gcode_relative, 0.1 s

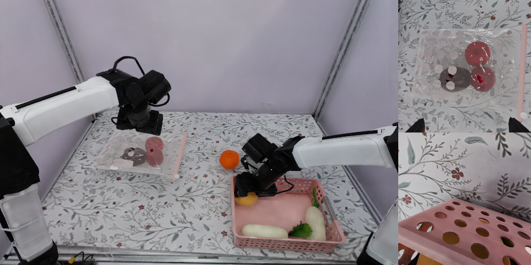R 239 -138 49, 14 30 -94, 20 -94 -27, 71. L 364 205 227, 52 19 -83, 1 -98 -22, 80. Camera -181 6 668, 76 2 -64, 2 -100 -1

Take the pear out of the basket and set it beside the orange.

T1 G91 G1 X-0.8 Y-0.5 Z13.2 A1.2 B-1.5 C0.0 S65.7
T2 G91 G1 X0.0 Y0.0 Z0.0 A0.0 B0.0 C0.0 S80.3
